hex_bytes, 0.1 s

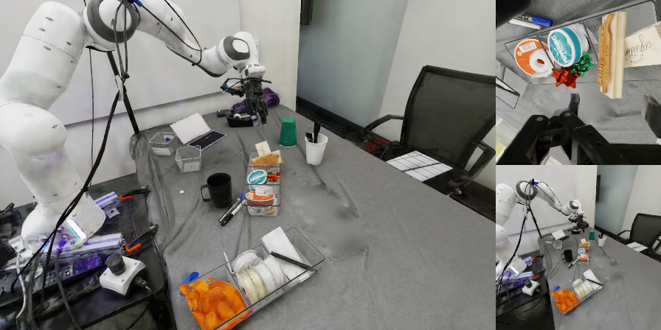R 24 431 893, 15 82 -55, 49 42 76, 62. Camera 626, -3 57 82, 100 6 0

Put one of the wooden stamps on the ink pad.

8068047FE800800800412
